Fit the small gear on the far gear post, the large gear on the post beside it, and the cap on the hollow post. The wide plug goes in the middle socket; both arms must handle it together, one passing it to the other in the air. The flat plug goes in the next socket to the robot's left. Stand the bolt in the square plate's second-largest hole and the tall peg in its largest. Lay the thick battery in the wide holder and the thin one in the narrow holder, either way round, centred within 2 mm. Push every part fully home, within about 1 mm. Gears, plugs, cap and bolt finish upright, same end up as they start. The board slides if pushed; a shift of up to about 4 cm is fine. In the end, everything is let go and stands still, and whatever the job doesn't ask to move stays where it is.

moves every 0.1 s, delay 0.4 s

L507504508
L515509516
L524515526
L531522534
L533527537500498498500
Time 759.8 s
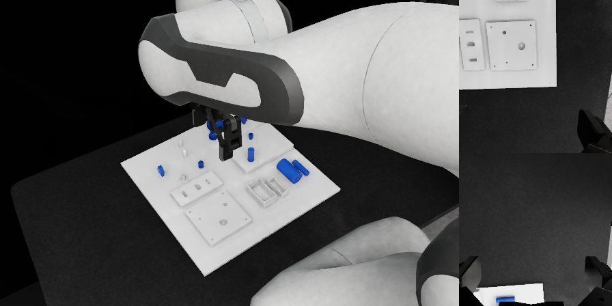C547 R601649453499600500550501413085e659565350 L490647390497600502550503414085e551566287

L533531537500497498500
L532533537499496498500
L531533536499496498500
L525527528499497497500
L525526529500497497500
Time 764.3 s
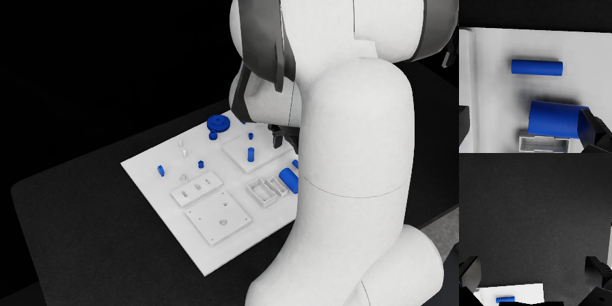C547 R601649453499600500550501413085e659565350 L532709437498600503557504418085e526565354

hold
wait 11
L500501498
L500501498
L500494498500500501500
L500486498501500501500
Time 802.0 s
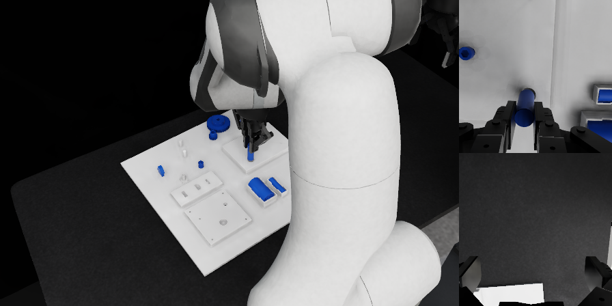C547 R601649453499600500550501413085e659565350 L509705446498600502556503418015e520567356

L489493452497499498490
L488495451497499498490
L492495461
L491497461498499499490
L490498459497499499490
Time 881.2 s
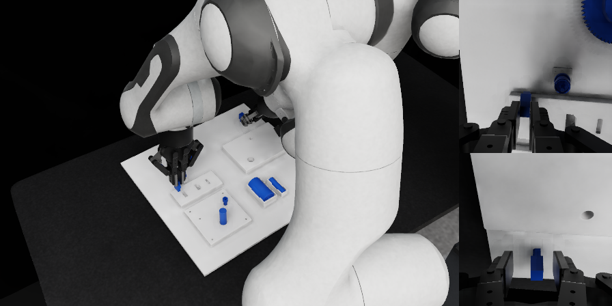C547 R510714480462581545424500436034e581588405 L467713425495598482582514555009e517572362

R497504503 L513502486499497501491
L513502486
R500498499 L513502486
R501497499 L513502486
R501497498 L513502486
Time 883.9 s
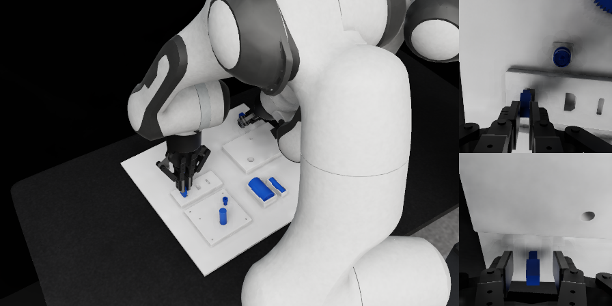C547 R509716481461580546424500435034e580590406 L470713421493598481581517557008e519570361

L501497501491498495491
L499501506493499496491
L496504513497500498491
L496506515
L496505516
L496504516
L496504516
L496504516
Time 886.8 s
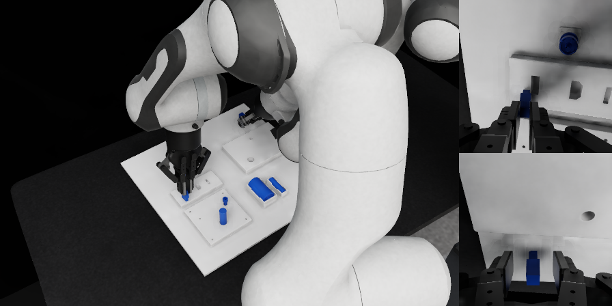C547 R509716481461580546424500435034e580590406 L471712419498596472580519557008e518571362

hold
hold
hold
hold
hold
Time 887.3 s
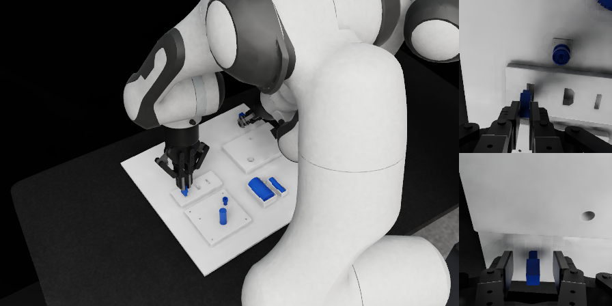C547 R509716481461580546424500435034e580590406 L471711421499596473581517557008e518571362

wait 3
L501502499499499500491
L501505500498500500491
L501507500
L500507501
L500505502
L499503502
L499503502
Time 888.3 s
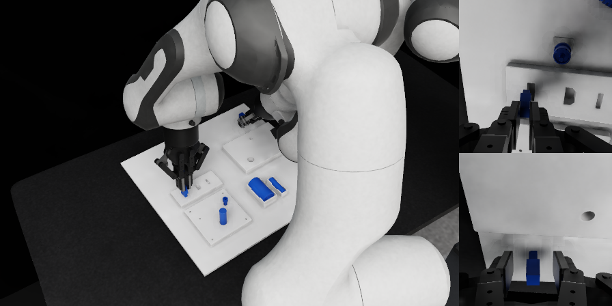C547 R509716481461580546424500435034e580590406 L471713420499596472581517556008e518572363

L499503502
L499503502
L499503502
L500503501
L500503501
L500503501
L500504502499500501491
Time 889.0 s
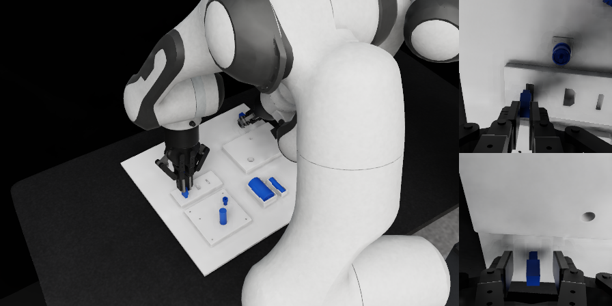C547 R509717481461580546424500435034e580590406 L471713421499596472581517556008e518572364

L500504502
L500505503
L501505504
L501505504
L501506505
L501506505
L501506505500501501491
L501507505
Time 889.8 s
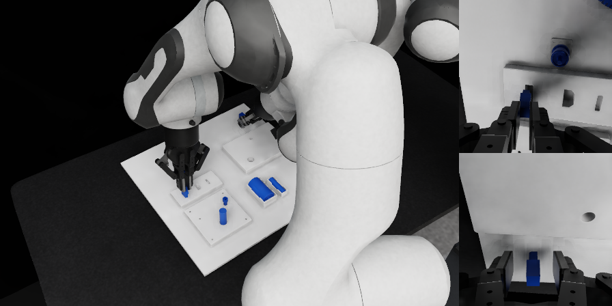C547 R509717481461580546424500435034e580590406 L471713421499596471581518556008e518573364

L501506505
L501506505
L501507506
L501507505
L501507504502500500491
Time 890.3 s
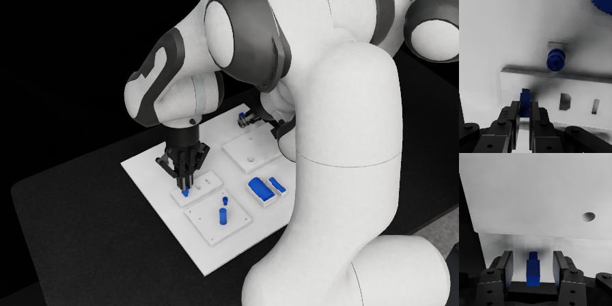C547 R509717481461580546424500435034e580590406 L471713422499596471581518555008e517573365

L501505502506500499491
L501505500510500497491
L500506498513500497491
L500506497516500497491
L500505496517500497491
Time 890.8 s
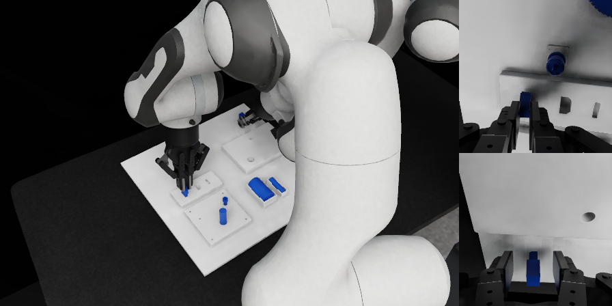C547 R509717481461580546424500435034e580590406 L471714422499595470581518556008e517574365

L500504495517500497491
L501503496513500499491
L501503497508500501491
L502503498505501502491
L502503498503501502491
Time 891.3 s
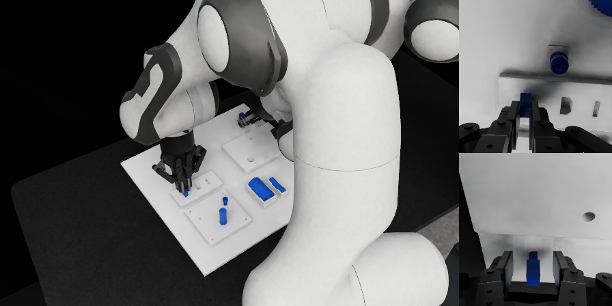C547 R509717481461580546424500435034e580590406 L470715421507599485581503558008e515572362

L502502498503501502491
L502502498503501502491
L502502498503501502491
L502502498503501502491
R500500501501500500466 L501500499502500501525
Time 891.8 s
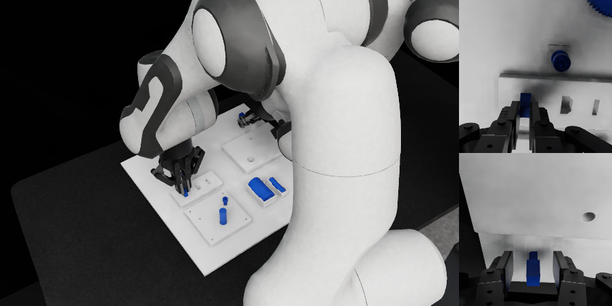C547 R509717481461580546424500435034e580590406 L470715421507599488581501558008e514571360

R500500501501500500466 L501497499500500500525
R500492500500500500467 L501490499501500500525
R499484499500499501482 L500482500503499500515
R496472492499494498489 L500471501502495499500
R493460485497488496489 L500461502502490498500
R489456473496481492489 L500455503501484497500
R488455464494477490490 L500454505500479496500
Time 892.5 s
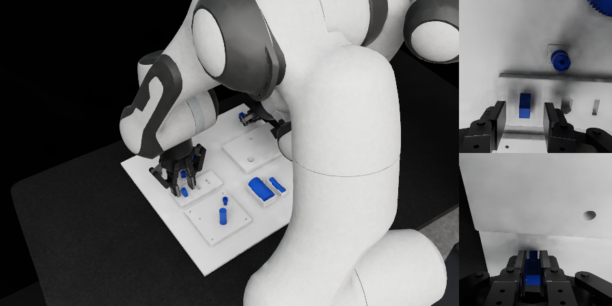C547 R508716481461580546424500435011e582588405 L470715422507599488581501558033e515570359

R489460457493475489490 L500457508499476495500
R491466454493474489490 L499462510498475495500
R498476466496481492490 L499472507499482496500
R497481467496481492490 L500475509499482496500
R495484464497479491490 L500476511498480496500
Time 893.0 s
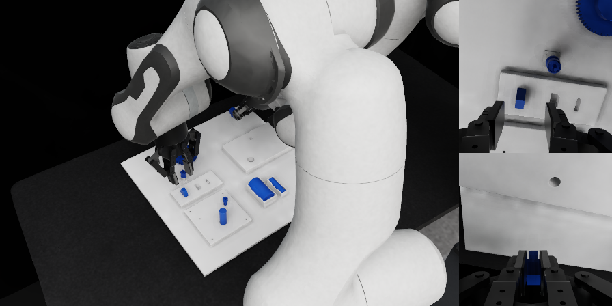C547 R500704472460585533440503420011e588581405 L469703425514599491568497574034e515568356

R497488470497482493490 L500480508498483497500
R492484469497481492490 L500480512498482497500
R489482468497479491490 L501481515498480496500
R492484476498483493490 L500485511498484496500
R490483475498482493490 L502486512497483496500
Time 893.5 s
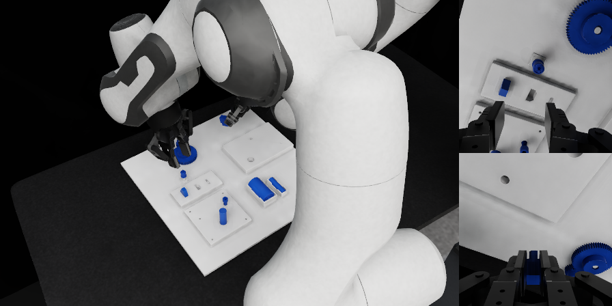C547 R497699460461590520458503409011e596575406 L469697430521598493552495586034e515568356

R491485476498482493490 L503488512497483496500
R492487476498483493490 L504488511497483497500
R492487479499486495490 L508489510497483497500
R493488482499489496490 L511490509497483497500
R496490486500491497490 L514491507497484497500
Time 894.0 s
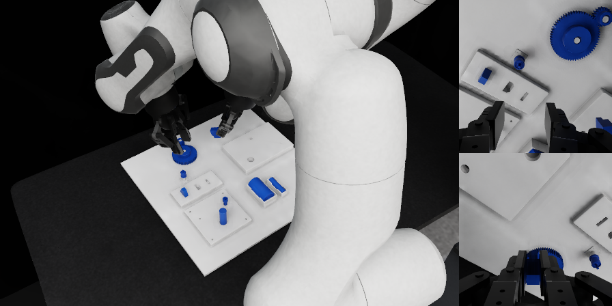C547 R492697449466594509479501402011e598574406 L471693436527596496533494594034e514569356

R498491490500493497490 L513492505498487497500
R500493495500495498490 L513493503498490498500
R501493499501496498490 L512493501498492499500
R502494501501496498490 L513494499498493499500
R502494501501497499490 L514494498498493499500
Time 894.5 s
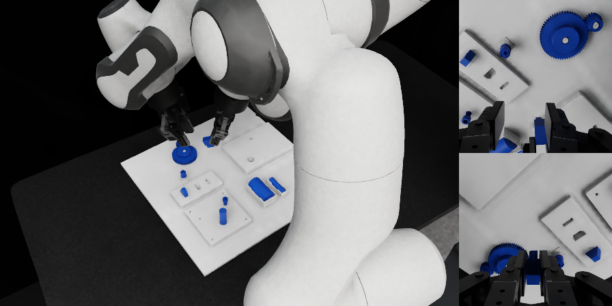C547 R488695441470595503490500400011e598574406 L474691440532595500515495599034e514569357

R502494501501497499490 L514494497498493499500
R502494501501497499490 L512494495499494499500
R502494501501497499490 L509494494499496500500
R503495501 L507494493499497500500
R503496501 L506494493499497500500
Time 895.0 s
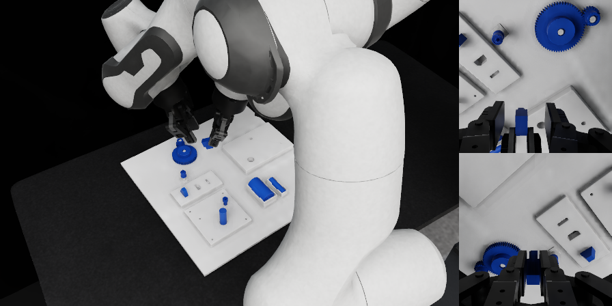C547 R488694440470595502491500400011e598574406 L477691442533594501508496600034e515569358

R503497501 L506494493499497500500
R503498500 L506494493
R502499499 L506493493
R502500498 L505493494
R502501498 L503493495
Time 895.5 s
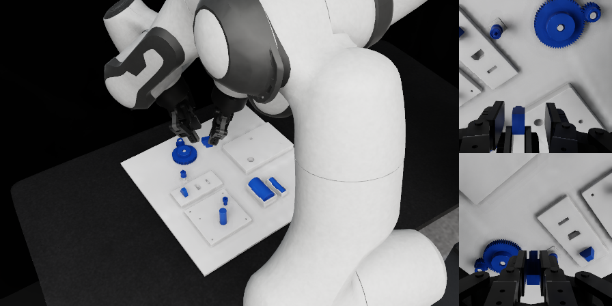C547 R488693441471596502494501400011e598573406 L478691442534594501506497600034e515569357

R502501499 L500495496
R502501499 L499497497
R502501499 L498500499
R502501499 L498502500
L499503501
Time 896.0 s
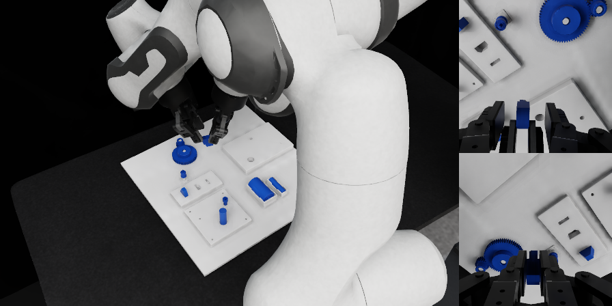C547 R488693441471596502494501400011e599573406 L479689441534594502504497600034e516568356

L499503501
L498503501
L498503501
L497502501
L497502501
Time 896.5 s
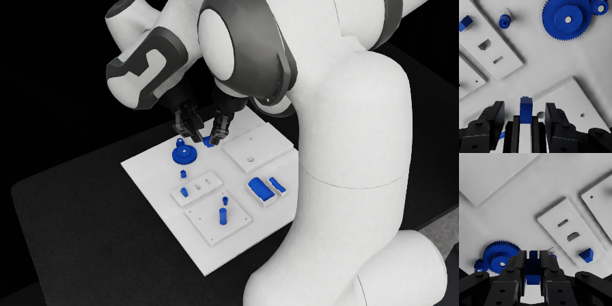C547 R489693440471596502494501400011e599573406 L480689440534594502504497600034e516567355

L497502501
L497502501
L498502501
L498502501
L498501502
L498501502
L498500502
L499500502
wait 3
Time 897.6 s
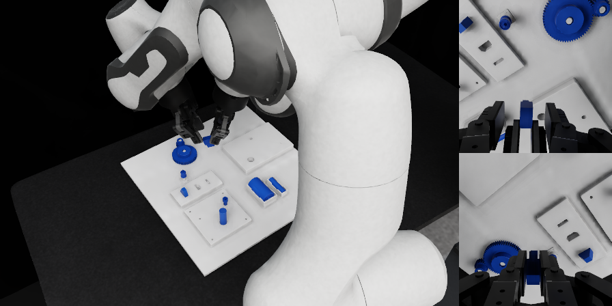C547 R489693440471596502494501400011e599573406 L479690440534594502504497600034e516568355

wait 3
L502503500
L503506500499500500500
L504507501
L504509501498501500500
L504509501
L503508501
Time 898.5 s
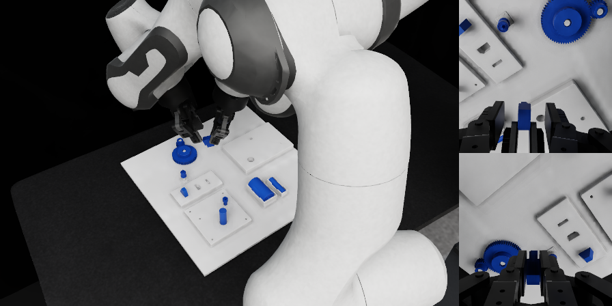C547 R489693440471596502494501400011e599573406 L479690441534594501504497600034e516568356

L502508501499500500500
L502507501
L501505501
L501503501
L500501502
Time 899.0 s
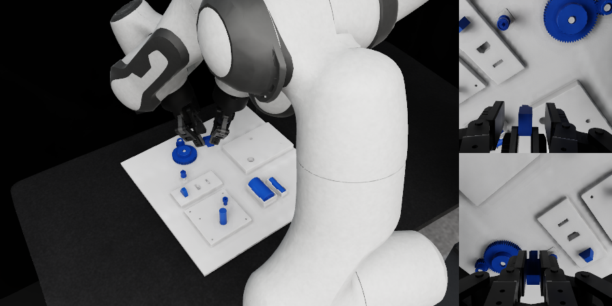C547 R489693441471596503494501400011e599573406 L481693440534594499506499600034e516569358

hold
hold
hold
L501500501500500499466
L501500500500500499466
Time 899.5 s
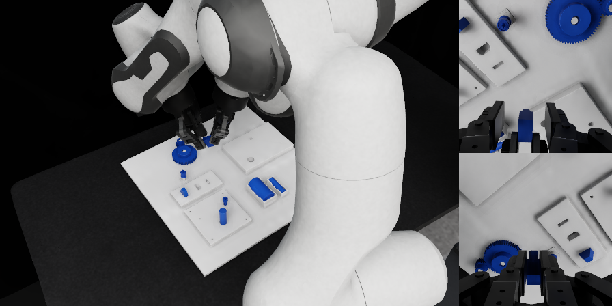C547 R489693441471596503494501400011e599573406 L481694441534594498506500600034e516570359

L501500500500499499467
L501500500500499499483
L500500500500499499489
L500500500500499499489
L500500500500499499489
hold
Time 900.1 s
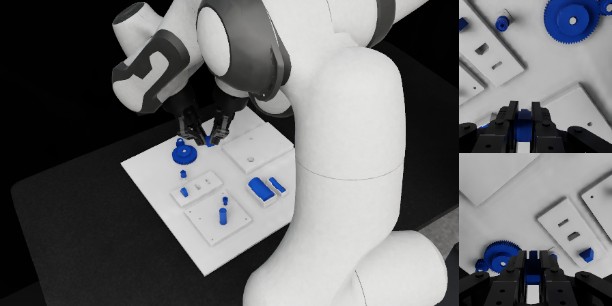C547 R489693441471596503494501400011e599573406 L481695441534594498506500600011e516570359

hold
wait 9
R500500501500500500540
R500500501500500500540
R500500501500500500540
R500500500500500500539
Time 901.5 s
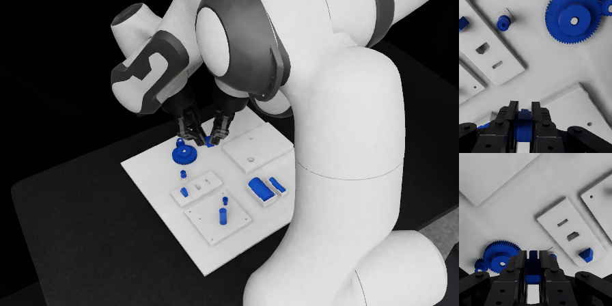C547 R489693440471596503494501400011e599573406 L481695441535594499505500600011e515570359

R500500500500500500527
R500500500500500500515 L502499499
L501499499
L501498499
hold
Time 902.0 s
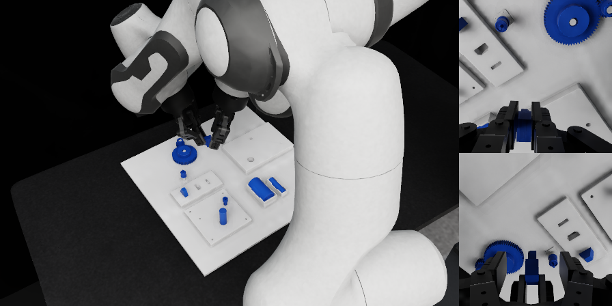C547 R489693441471596503494501400058e599573406 L480695441535594499505500600011e515570359

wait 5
R502492500
R505484500
R511470500
R517458500
R519461499
R532466499 L499502494501505501490
R543474500498499498500 L497505490502508501490
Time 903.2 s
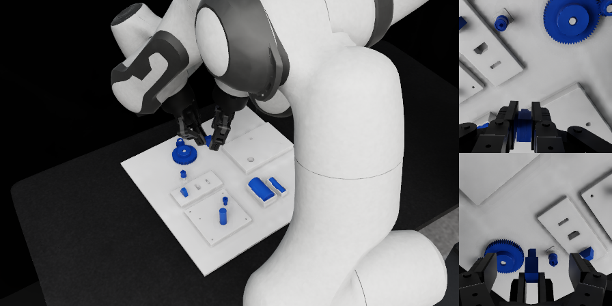C547 R488690441470595504494502400060e601571405 L481695441535594499505500600011e515570359

R552479501498498498500 L496508486503512502490
R558482503498497498500 L494510483504515503490
R560482502499497498500 L492512482505517504490
R559483501499497498500 L491512482505518504490
R558483500499497499500 L491512483506519504490
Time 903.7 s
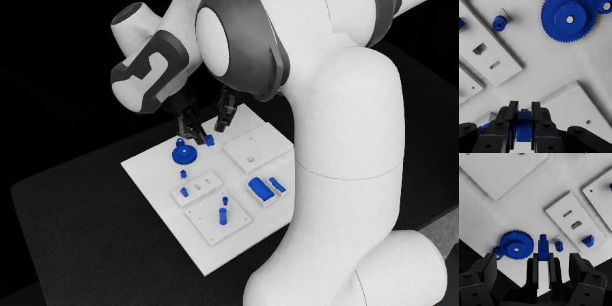C547 R497679445470595504491501400060e609566400 L481695440535594498511498599011e515570359

R558484500499497499500 L491512483506520505490
R556485500499497499500 L492512485506519505490
R555486501 L493514484507521505490
R551487501 L493515485508522505490
R540490498 L494513487506519505490
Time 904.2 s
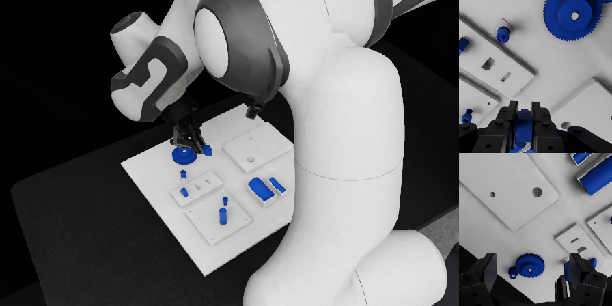C547 R512675448470595503492501400060e619561394 L479698436533594497530492595011e515570358

R528493495 L494515487506520505490
R517495493 L494517487507523505490
R511497492499497500500 L494514489506518504490
R509498493499497500500 L494515490506518504490
R508498493499497500500 L494515491505517505490
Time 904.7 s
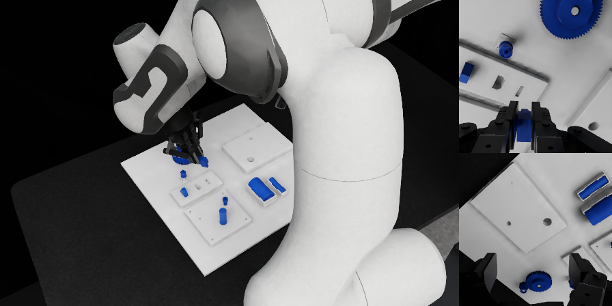C547 R527671451471596504491502400060e627558388 L478703433529596498554486583011e514569358

R508497493499497500500 L494516493505517505490
R507497494 L495514494504513504490
R506497496 L495514494503512504490
R504498498 L494515495503511504490
R502499499 L493516495503511504490
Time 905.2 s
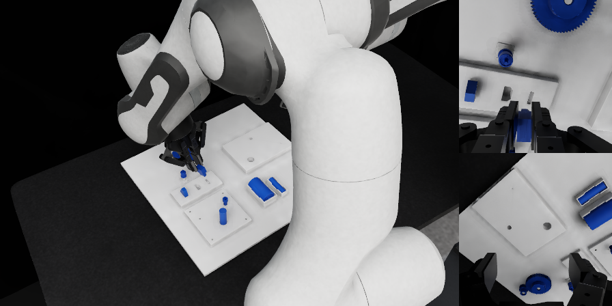C547 R528672450471596503492501400060e629558386 L477707431526596499568482571011e514569358

L493518496503511503490
L494517496502509503490
R498501500 L494515497501506503490
R498501500 L494513498501504503490
R498501500 L494511498500503502490
